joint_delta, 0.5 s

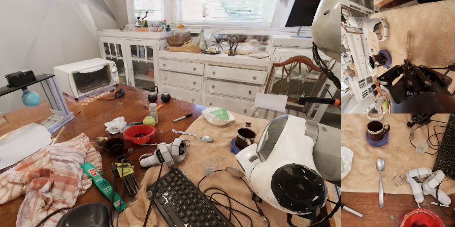R joints -20 26 52 -146 -67 112 79, 334 82 37, 9 -67 -74, -14 72 -68, 5. Camera 381 537 512, 45 -73 -52, -85 -52 -1

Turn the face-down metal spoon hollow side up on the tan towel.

R518527489516498474515515
